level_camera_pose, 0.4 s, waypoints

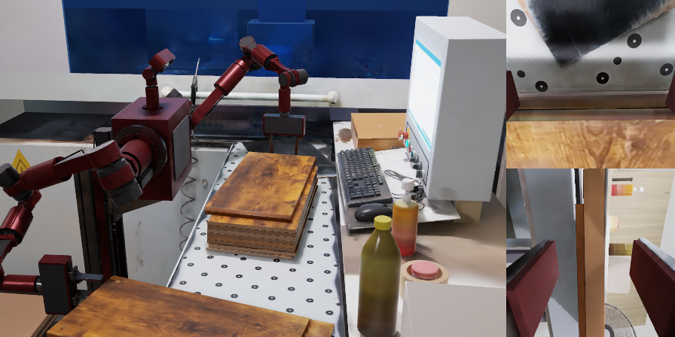R -414 809 1293, 100 0 -6, 0 -100 0, 44. L 123 696 2105, 1 100 0, 97 -1 -24, 91. Camera 827, 0 34 94, 100 0 0
R396702573600500494500400500044 L531674776501600500597499476091

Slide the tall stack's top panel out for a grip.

R394688567598516515515401505058 L527674765501600500597499477092
